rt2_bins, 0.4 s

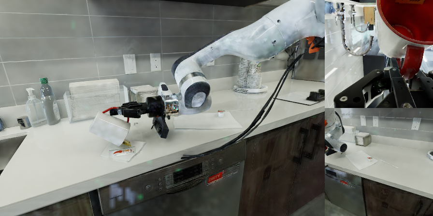R 611 341 134, 16 99 1, -99 16 2, 12. Camera 42 398 314, 88 -36 -31, -40 -92 -5

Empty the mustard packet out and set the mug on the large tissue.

0 133 167 132 113 130 128 255
